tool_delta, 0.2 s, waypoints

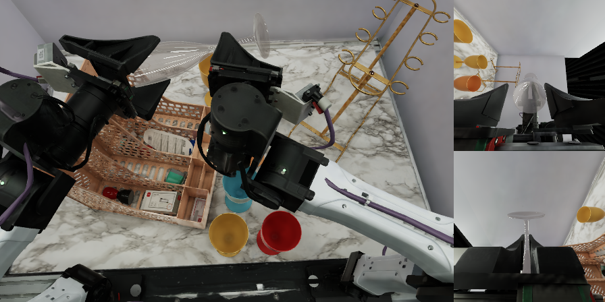R 4 349 333, 21 1 98, 2 100 -1, 9. L -117 358 305, 44 2 90, 1 -100 2, 87. Camera 797, -1 92 40, 100 1 0

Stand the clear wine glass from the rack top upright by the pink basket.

R500501500500500500491 L500503499499500500501
